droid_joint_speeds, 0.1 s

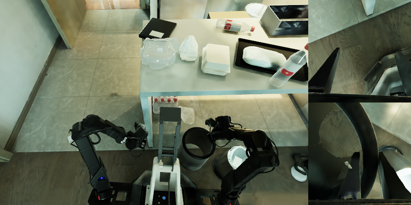R joints 9 70 -39 6 3 -24, 284 -277 498, 32 20 -92, 53 -85 0, 18. L joints -62 81 -36 3 44 -23, 230 160 511, 44 -11 -89, -33 -94 -5, 65. Camera -112 43 1477, 54 4 -84, 5 -100 -1

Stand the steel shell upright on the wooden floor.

[0.40, 0.22, 0.34, -0.60, -0.43, 0.44, 1.00, -0.06, 0.37, -0.33, 0.12, -0.03, -0.05, 0.37]
